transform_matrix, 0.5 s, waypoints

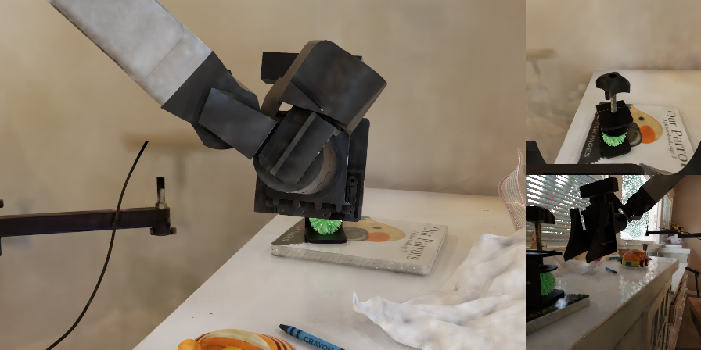R 475 219 69, 21 95 -24, 97 -22 -4, 55. Camera 421 -465 253, 0 98 -21, 100 0 0
matrix: 0.089 0.974 0.209 0.475 0.231 -0.224 0.947 0.219 0.969 -0.036 -0.245 0.069; gripper: 0.055

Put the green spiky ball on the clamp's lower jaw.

matrix: 0.050 0.977 0.209 0.472 0.215 -0.215 0.953 0.211 0.975 -0.003 -0.221 0.091
